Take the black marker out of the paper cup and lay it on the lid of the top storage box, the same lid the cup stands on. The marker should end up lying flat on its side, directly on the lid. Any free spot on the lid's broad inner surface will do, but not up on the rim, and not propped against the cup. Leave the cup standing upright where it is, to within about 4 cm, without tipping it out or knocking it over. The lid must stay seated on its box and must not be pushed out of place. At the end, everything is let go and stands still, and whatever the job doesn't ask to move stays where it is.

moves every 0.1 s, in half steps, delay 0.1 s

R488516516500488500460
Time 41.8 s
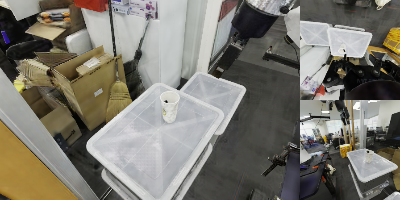C545 R542576353475596511447497415089e645472276

R480530532499478502460
R466546552499466504460
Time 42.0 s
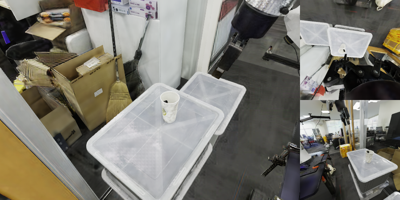C545 R542577353475596511450497414082e644472277

R456558569499460504460
R457552565500464503464
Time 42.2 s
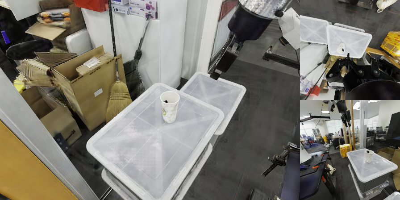C545 R540580355473596508457496410063e641472280

R453556567502464504474
R449556569502460504483
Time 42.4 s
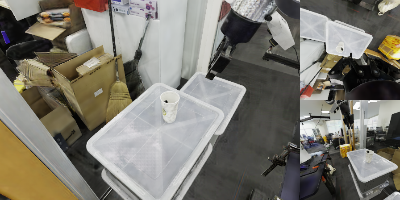C545 R538584360472596505466495406044e635472285

R454548563502464504492
R454552568502462504500
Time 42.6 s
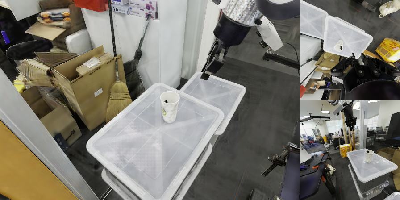C545 R535588363471596502475495403031e629473289

R453556570502460504500
R457548561502464504500
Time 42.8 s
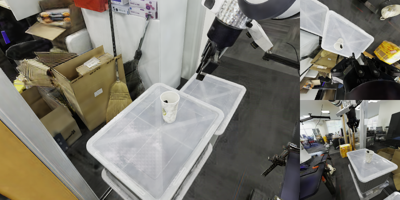C545 R533592368470595500484495401031e623474292

R458554563500462503500
R457556565499460504500
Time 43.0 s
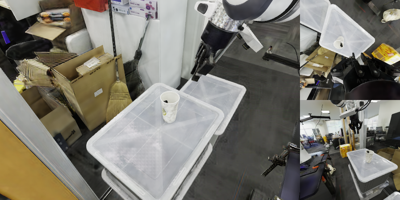C545 R530596371469595498493496400031e617476296

R462550561498464503500
R461554566499462504500
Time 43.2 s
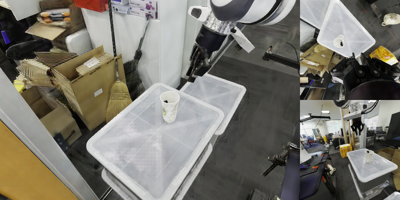C545 R528600375469595495502496400031e612479300

R457558565499458504500
R459552554498464506500
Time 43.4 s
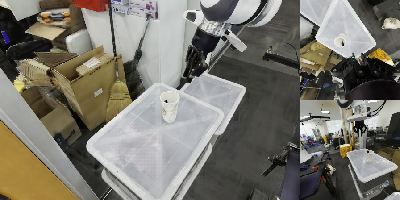C545 R526604379470595492512496401031e607482304

R457558558498462506500
R454562558498460506500
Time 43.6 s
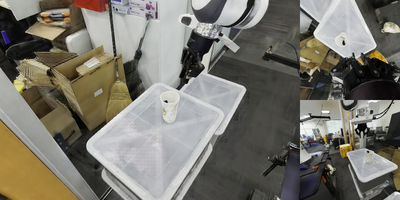C545 R524608383470595489521496402031e603485308

R458554553498464506500
R456560555498462506500
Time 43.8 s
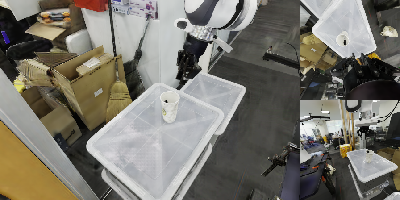C545 R521613386471595487530496405031e599489312

R456564555497458508500
R461556548497464508500
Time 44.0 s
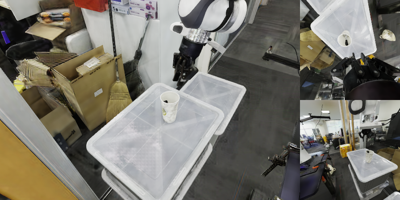C545 R519617389472595484539496408031e596494317

R464560548498464506500
R467558543498466506500
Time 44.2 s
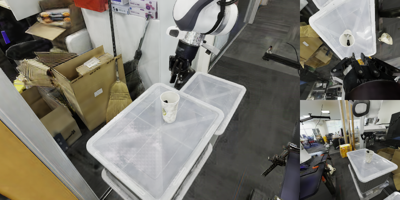C545 R517622392472594481547496412031e593499321

R471552538498468506500
R476546534499472504500
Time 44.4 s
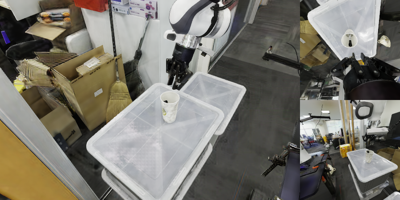C545 R515627395473594478554496416031e591504325

R483538527500476503500
R488530521499478502500
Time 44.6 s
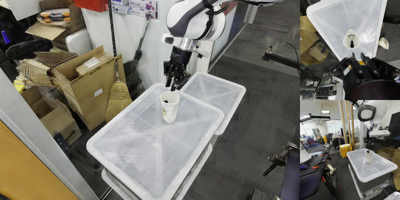C545 R514631396473593476559496419031e590508328

R491524516499482502500
R494518515499484502500
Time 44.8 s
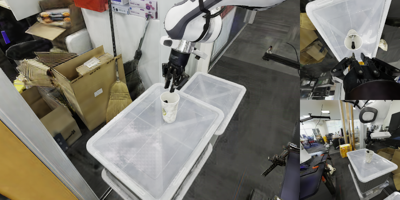C545 R513633397474593475563496422031e589511329

R496516512499486502500
R498516510499486502500
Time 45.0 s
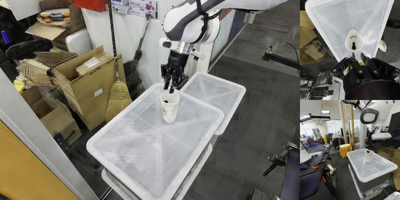C545 R512635398475593474565496424031e588513330

R498516510500486503500
R499512509500488503500
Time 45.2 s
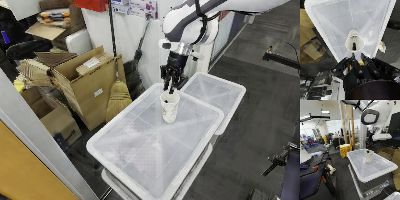C545 R512636398475593474567497426031e588515331

R500506507499490502500
R500500507500494500500
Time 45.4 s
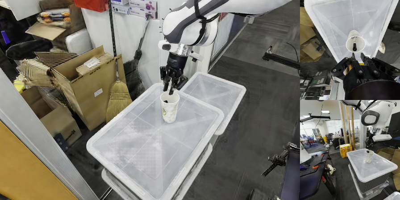C545 R512638399475593473568497427031e587516332

R501496506
R501494506
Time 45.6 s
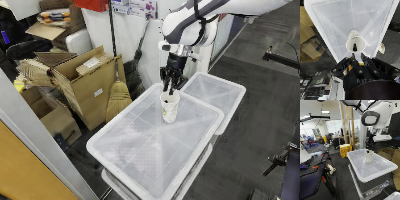C545 R512638399476593473569497427031e587517332

R502494504
R500496503
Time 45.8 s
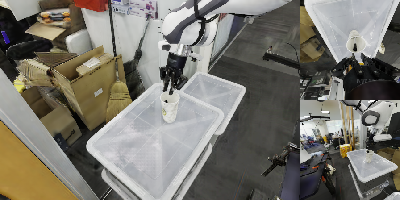C545 R512638399476593473569497428031e587517332

hold
hold
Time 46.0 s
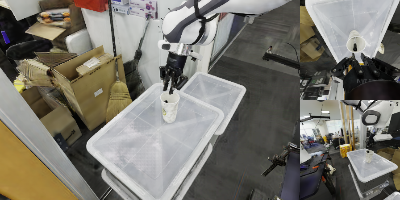C545 R512637399476593473570497428031e588517333

hold
hold
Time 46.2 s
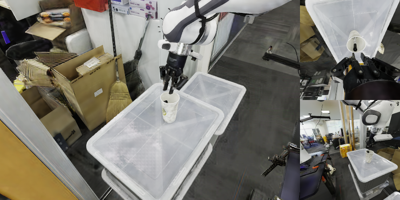C545 R512637399476593473570497428031e588517333

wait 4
R504518505498502499500
R508536510497504498500
R508556510495506497500
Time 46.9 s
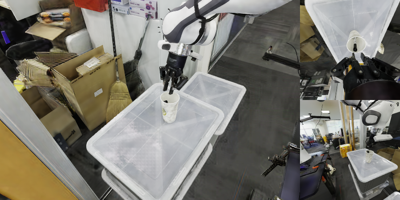C545 R512638400476593472570497429031e588518333

R503564510496506495500
R498552506497506498500
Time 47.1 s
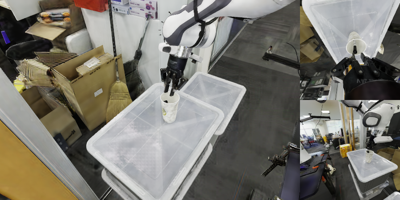C545 R513642400477593472569495428031e587520334

R492544501
R487536501
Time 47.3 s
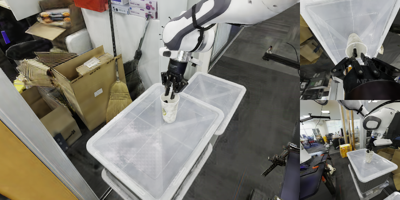C545 R514647400478593471569494428031e587523335

R487528501
R487524501
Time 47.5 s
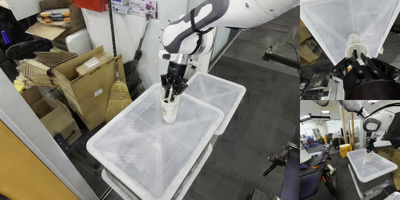C545 R514649399478593470569493428031e586525336

R486522502502506501500
R486520502503506500500
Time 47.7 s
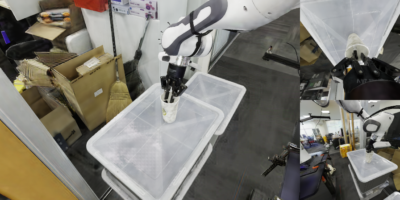C545 R513651399478593470570493428031e586526336

R488516504503506500500
R488516504504506501500
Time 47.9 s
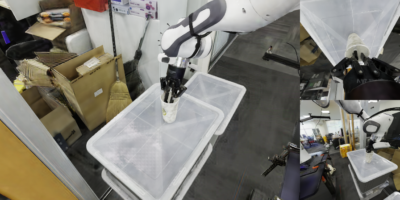C545 R513652398478593469570493429031e586527337

R487516501504506501500
R487514501504506501500
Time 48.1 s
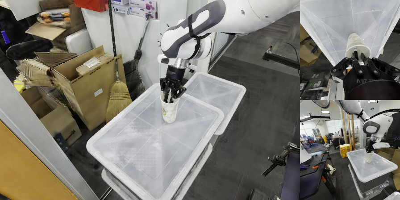C545 R512653398478593469570493429031e585528337

R488512499503506500500
R492510501503506500500
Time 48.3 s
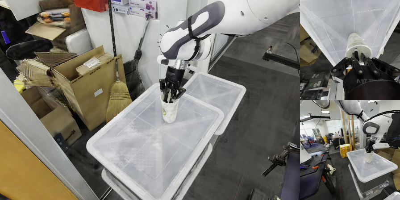C545 R512654398478593470570493429031e585528337

R492506504503506500500
R492504504503506500500
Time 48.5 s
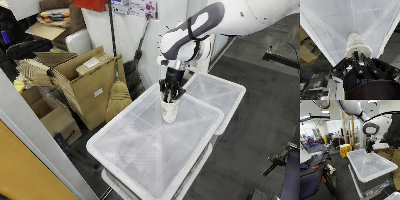C545 R512655398478593469570493429031e585529337

R492504504503506500500
R494504505503506500500
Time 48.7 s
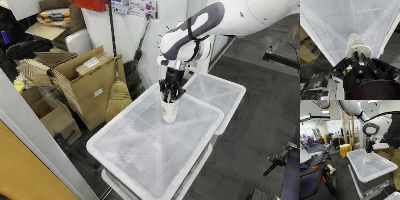C545 R512655398478593470570493429031e585529337

R495504504503506500500
R496502502
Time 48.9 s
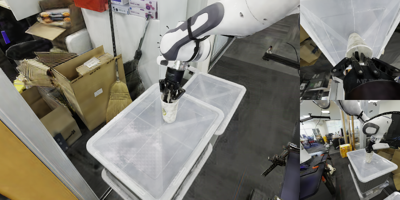C545 R511655398478593470569493428031e585529337

hold
hold
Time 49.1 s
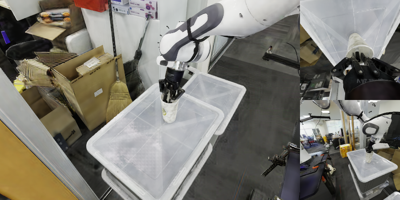C545 R511655398478593471568494427031e585529337

hold
hold
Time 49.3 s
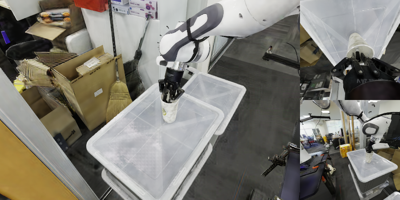C545 R511655398478593471568494427031e585529336

hold
R501500498500500500469
R503500500500500500469
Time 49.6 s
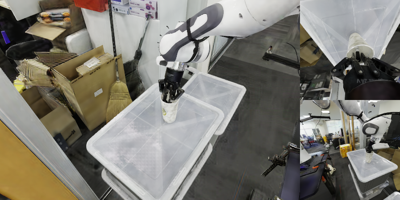C545 R511655398477593471568494427030e585529336

R503500500500500500472
R503500500500500500481
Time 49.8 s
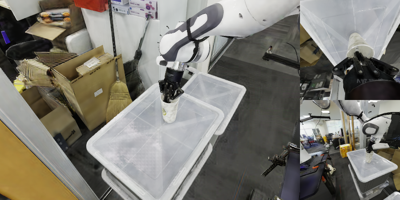C545 R511655398477593471567494426019e585529336

R503500500500500500482
R501500498500500500482
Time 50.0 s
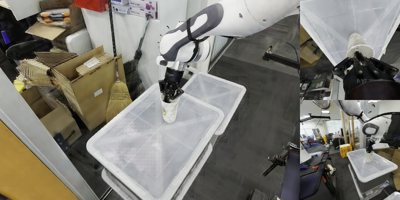C545 R511655399477593471567494426019e585529336

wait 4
R503484500
R503468500
R502438501
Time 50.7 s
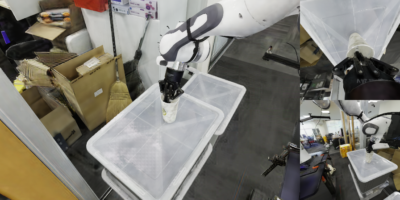C545 R511655399477593471567494426019e585529336

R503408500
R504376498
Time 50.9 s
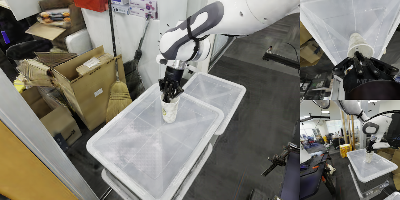C545 R510652400477593472567495426019e585527336

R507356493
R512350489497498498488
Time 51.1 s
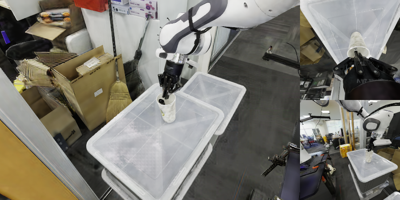C545 R509645401475593473567496426008e586523335

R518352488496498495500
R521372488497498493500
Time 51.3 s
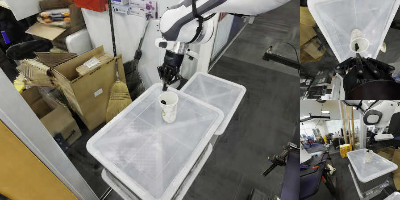C545 R508634401474593473567497426000e588518333

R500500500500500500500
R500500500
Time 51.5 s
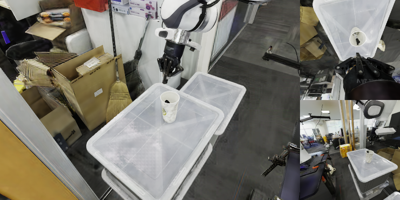C545 R508625401474593473567497426000e589514332

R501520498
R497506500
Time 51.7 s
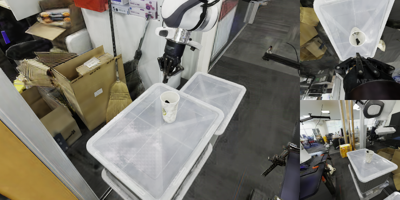C545 R509626401474593473567497426000e589513332

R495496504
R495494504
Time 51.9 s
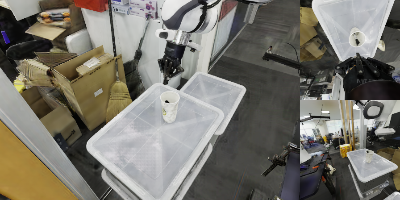C545 R509627401474593473567497426000e589514332

R495494504
R502506501500490503531
R512518501502480504531
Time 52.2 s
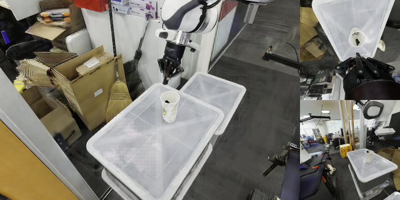C545 R509627401474593473567497426002e589514332

R519530501504472505528
R523538499505470503519
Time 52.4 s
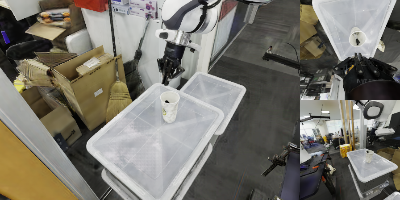C545 R509628401474592472570498429017e590514332

R521538498505472503510
R517534497503476502500
